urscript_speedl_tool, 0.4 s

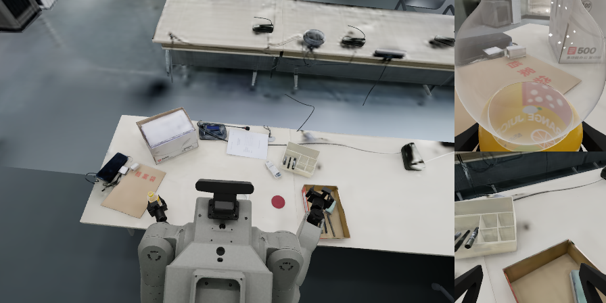R 558 1300 492, 44 38 81, 87 1 -49, 90. L -414 1475 498, -45 17 88, 89 0 46, 62. Camera 1573, 2 87 50, 100 -2 0

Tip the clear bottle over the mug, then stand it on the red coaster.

speedl(in_tool([0.000, 0.000, 0.000, 0.00, 0.00, 0.00]), a=5) # right
rq_move(2) # right
speedl(in_tool([0.074, 0.018, -0.019, 0.00, -0.01, 0.00]), a=5) # left
rq_move(126) # left
